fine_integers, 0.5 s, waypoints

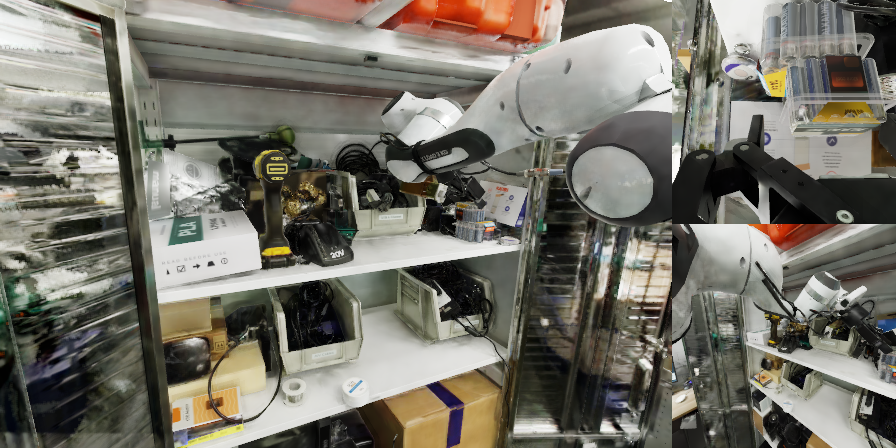R 747 -254 415, -5 -73 -68, 100 -8 1, 83. Camera 158 451 541, 86 -46 -21, -47 -88 1
74698,-25410,41513,18113,16744,-7825,8343

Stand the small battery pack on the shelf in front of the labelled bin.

75539,-26606,40108,18028,16980,-7644,8303
